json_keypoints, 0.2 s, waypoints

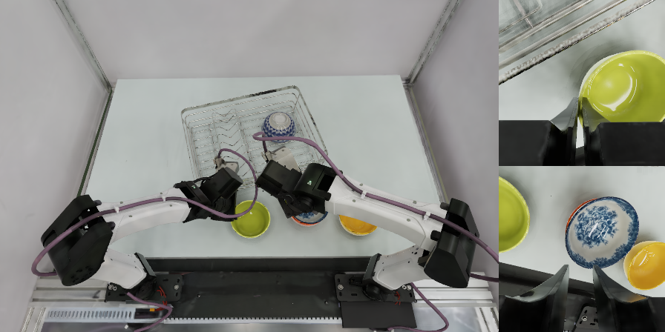R 183 -100 157, 52 1 -86, 38 -90 22, 27. L 198 74 53, 43 -26 -87, -19 -96 20, 4. Camera -176 -5 945, 51 3 -86, 1 -100 -3
{"right": {"points": [120.8, -101.5, 259.6, 174.0, -79.2, 151.8, 191.6, -121.1, 161.9]}, "left": {"points": [147.0, 105.8, 157.1, 195.7, 62.4, 55.7, 200.3, 85.9, 50.7]}}

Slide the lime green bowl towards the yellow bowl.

{"right": {"points": [121.7, -103.1, 259.4, 174.8, -79.5, 151.9, 192.3, -120.9, 161.3]}, "left": {"points": [147.4, 107.0, 156.7, 194.2, 52.4, 57.9, 202.7, 96.6, 48.3]}}
